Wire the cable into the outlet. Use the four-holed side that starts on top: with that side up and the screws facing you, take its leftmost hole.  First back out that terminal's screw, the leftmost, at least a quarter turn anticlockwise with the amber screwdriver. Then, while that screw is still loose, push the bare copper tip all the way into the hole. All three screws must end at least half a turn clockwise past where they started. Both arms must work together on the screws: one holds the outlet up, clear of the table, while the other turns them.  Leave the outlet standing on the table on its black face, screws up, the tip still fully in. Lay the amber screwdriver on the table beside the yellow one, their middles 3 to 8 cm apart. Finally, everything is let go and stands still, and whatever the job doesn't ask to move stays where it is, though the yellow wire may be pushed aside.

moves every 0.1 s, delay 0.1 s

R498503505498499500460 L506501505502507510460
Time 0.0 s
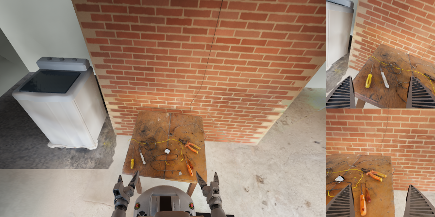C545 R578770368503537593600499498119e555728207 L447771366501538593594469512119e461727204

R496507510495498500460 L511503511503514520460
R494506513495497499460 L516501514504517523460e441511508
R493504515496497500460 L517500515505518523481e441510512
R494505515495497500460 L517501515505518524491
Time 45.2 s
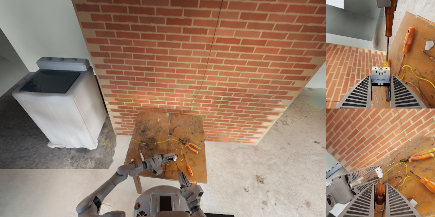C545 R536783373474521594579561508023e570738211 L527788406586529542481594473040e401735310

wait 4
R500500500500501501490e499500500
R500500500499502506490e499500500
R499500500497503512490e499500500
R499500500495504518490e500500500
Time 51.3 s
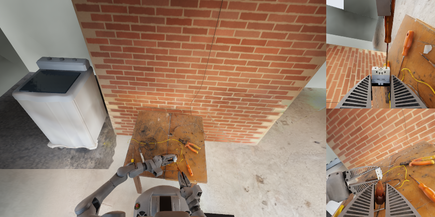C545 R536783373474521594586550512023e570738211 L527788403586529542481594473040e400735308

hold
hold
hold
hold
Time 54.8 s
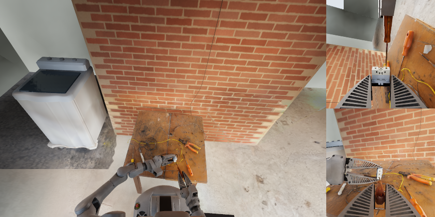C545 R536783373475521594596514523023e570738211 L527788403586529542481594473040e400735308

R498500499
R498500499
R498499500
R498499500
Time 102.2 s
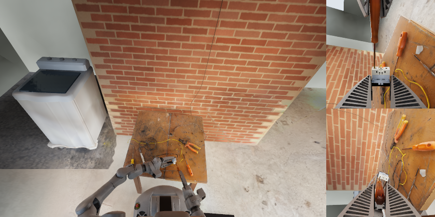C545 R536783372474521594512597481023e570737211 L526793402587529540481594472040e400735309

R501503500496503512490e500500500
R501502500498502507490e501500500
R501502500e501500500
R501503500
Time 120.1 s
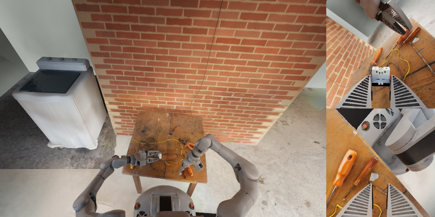C545 R540806386470595494435475429031e612715338 L497793412586537536494576435040e398729312

R492490511510460487500e477454529
R490491512509462488500e476456525
R488492513509466490500
R489509510507474492500
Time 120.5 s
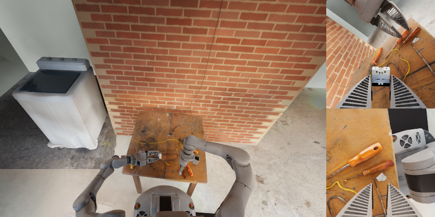C545 R540806389492600495478493403031e604700348 L497793412586537536494576435040e398729312

R491526505505480494500
R495523501502489497500e488499506
R496514498e494498503
R496503503
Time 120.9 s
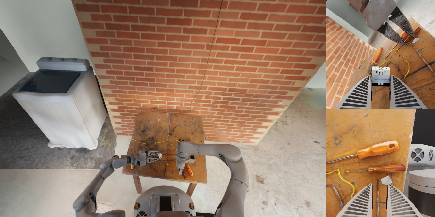C545 R538814390501600499502499400031e598697351 L497793412586537536494576435040e398729312

R498501501
hold
hold
R498504500500501501482
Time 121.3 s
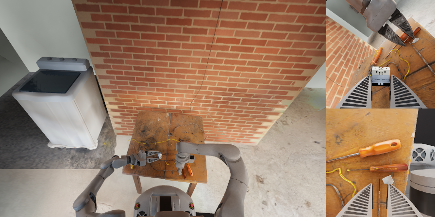C545 R538814391500600500502500400031e597697351 L497793412586537536494576435040e398729312

R498507501500501501482
R499506500499501500493
R499506500
R499507498
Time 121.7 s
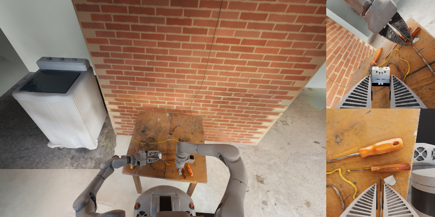C545 R537816392500600500501500400012e597698352 L497793412586537536494576435040e398729312

R499505498
R500504499
R500504500
R500504500
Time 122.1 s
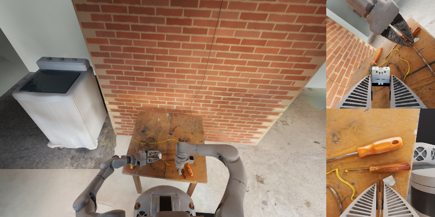C545 R537818391500600499501499400012e596699352 L497793412586537536494576435040e398729312

R500504501e499496501
R500504501e499496501
R498500502
hold
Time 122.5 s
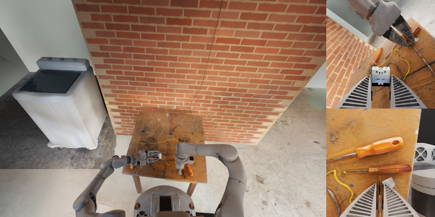C545 R538819391500600499501499400012e596699352 L497793412586537536494576435040e398729312

R499501500
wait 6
R499501499
R500502499
hold
hold
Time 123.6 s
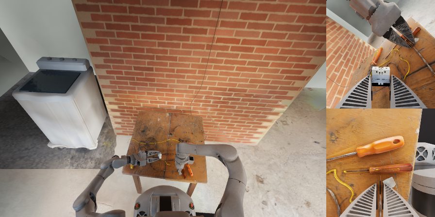C545 R537820391500600500501500400012e595699352 L497793412586537536494576435040e398729312

hold
hold
hold
hold
R500501500
R500502500
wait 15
R500501499
R500500499
hold
hold
hold
hold
R500501500500500500495
R500501500500500500495
R501499500501500500495
R501498501501500500495
R501498501
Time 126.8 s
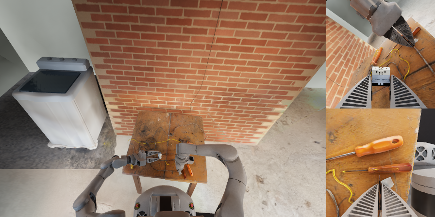C545 R537820391500600500501500400003e596699352 L497793412586537536494576435040e398729312

hold
hold
R500499501500500500506
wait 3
R500487501501500500500 L506502500
R499476502502500501500 L513504500500499499490
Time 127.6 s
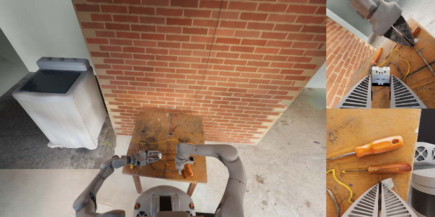C545 R537819391500600500501500400002e597698351 L498793412586537535494576435040e398729312

R496475503508499503500 L517506500
R494480505514499504500 L517507499
R495486501514498505500 L517506499
R495491499514498505500e521499487 L518506499500499499490
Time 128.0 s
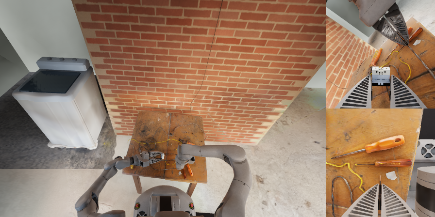C545 R535810393495599514503514401002e603696349 L504795412586536536495576435040e400731312

R494493499514499505500e518500488 L518506499
R493491503514498505500 L517506499
R493492501514498505500 L517505500500499499490
R493494499514498505500 L517505500
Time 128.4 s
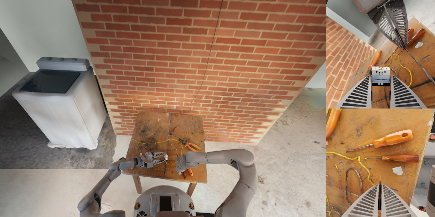C545 R532806394487593534504535406002e611697343 L510797411586535537497576435040e402734313

R494495497514498504500e513509487 L518506499
R494494499514498504500e511507488 L517506500501499499490
R491492499513498506500 L517505500
R491493500514498506500 L517506499
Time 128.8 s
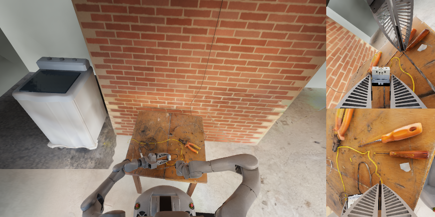C545 R530802395481583553503554416002e616702338 L517800411586534538498577436040e405737313

R492494499514498505500 L518505500
R491495498514498505500e506513489 L518505500500499499490
R494498497508499503500e503504495 L511502501e507509498
R492496499507498503500 L509503500
